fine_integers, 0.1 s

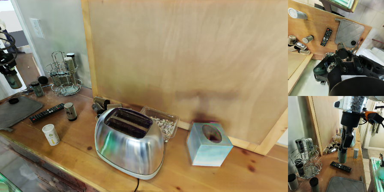R 324 221 240, 18 8 -98, -32 95 2, 45. Camera 81 -555 536, 74 34 -57, 45 -89 5
32351,22123,23972,-4717,29101,732,4480

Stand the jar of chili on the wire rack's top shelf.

36488,20178,25291,-4925,29337,363,526
